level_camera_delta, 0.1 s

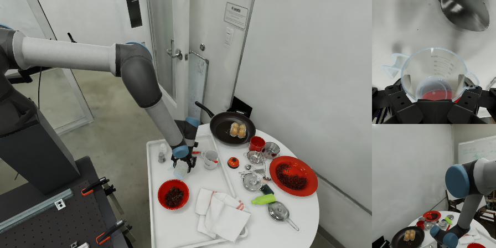R -25 970 593, -21 84 -51, 92 -1 -39, 75. Camera 1019, 0 71 70, 100 0 0

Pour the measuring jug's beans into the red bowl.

R500504500500500500460
